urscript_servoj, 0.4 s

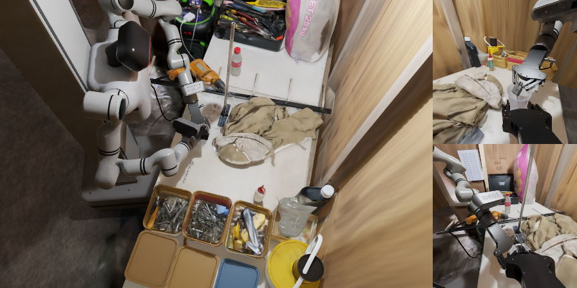R joints -12 109 -89 -109 -103 -74 112, 280 -109 103, 39 73 -57, 88 -47 0, 3. L joints -37 -99 160 86 128 -1 -173, 270 -106 56, 22 -85 -47, -97 -25 0, 52. Camera 286 -801 1327, 3 45 -89, 100 -7 0
servoj([-0.2054, 1.8971, -1.5548, -1.8992, -1.7937, -1.2862, 1.9603]) # right
rq_move(244) # right
servoj([-0.6479, -1.7268, 2.7980, 1.4992, 2.2323, -0.0143, -3.0190]) # left
rq_move(50) # left

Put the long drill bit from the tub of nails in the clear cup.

servoj([-0.2086, 1.8905, -1.5504, -1.9089, -1.7875, -1.2908, 1.9659]) # right
rq_move(164) # right
rq_move(73) # left
